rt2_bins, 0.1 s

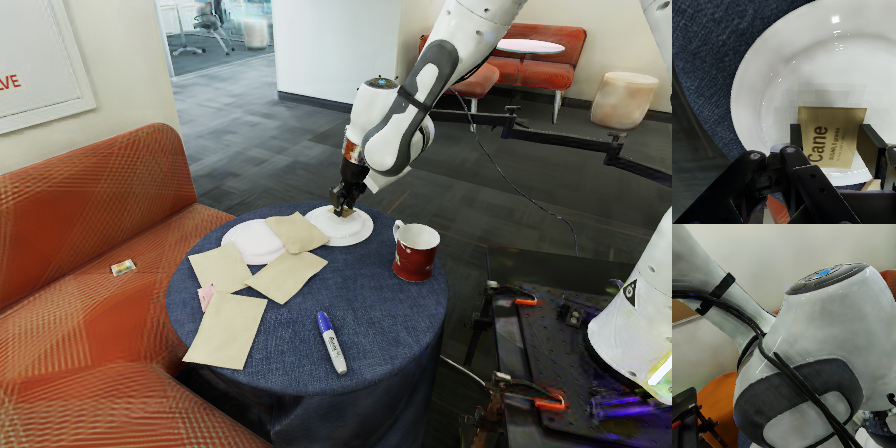R 539 -359 46, 22 -13 -97, 47 88 -1, 45. Camera 374 494 579, 18 -81 -56, -97 -22 2

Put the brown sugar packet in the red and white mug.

0 118 135 141 132 140 131 160
